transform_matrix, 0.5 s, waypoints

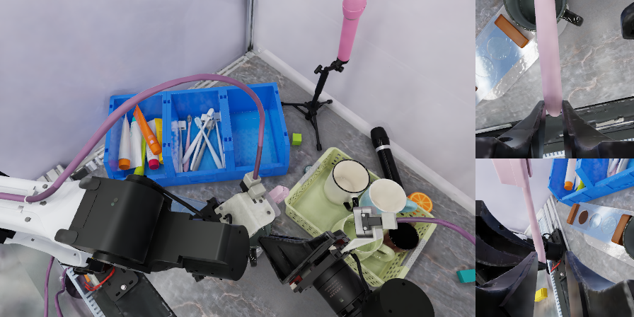R 263 40 275, 15 98 -14, 55 -20 -81, 26. L 191 101 237, 48 -9 -87, -23 -97 -2, 13. Camera 145 -3 767, 32 33 -89, 73 -69 0
right matrix: 0.824 0.547 0.149 0.263 -0.046 -0.198 0.979 0.040 0.565 -0.813 -0.138 0.275; gripper: 0.026
left matrix: 0.849 -0.226 0.478 0.191 -0.210 -0.974 -0.089 0.101 0.485 -0.025 -0.874 0.237; gripper: 0.013

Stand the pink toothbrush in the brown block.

right matrix: 0.778 0.605 0.170 0.263 -0.091 -0.158 0.983 0.033 0.622 -0.780 -0.068 0.300; gripper: 0.028
left matrix: 0.823 -0.215 0.526 0.200 -0.188 -0.977 -0.105 0.093 0.536 -0.012 -0.844 0.245; gripper: 0.000
